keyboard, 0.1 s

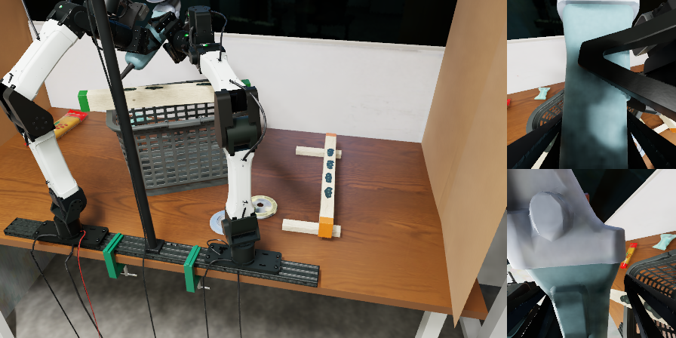R -267 357 1212, -79 0 61, 28 89 36, 86. L -292 376 1171, 47 50 73, 86 -6 -51, 56. Camera 853, 0 56 83, 100 -1 0

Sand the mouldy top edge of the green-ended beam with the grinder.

R> d1 L> x40
